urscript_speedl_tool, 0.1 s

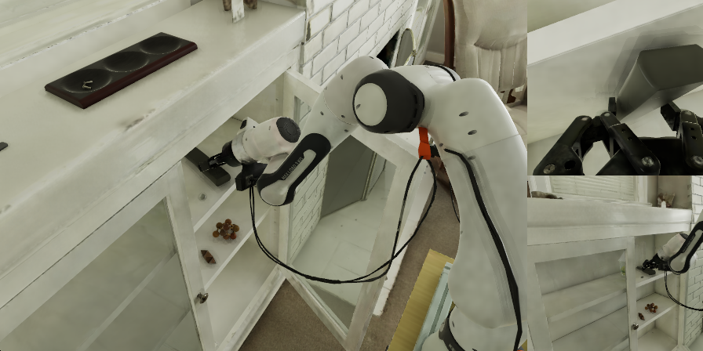R -165 761 887, -66 65 38, -65 -25 -72, 52. Camera 1088, 0 67 74, 100 0 0

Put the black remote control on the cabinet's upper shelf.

speedl(in_tool([0.000, -0.002, 0.018, -0.01, -0.02, 0.00]), a=5)
rq_move(22)
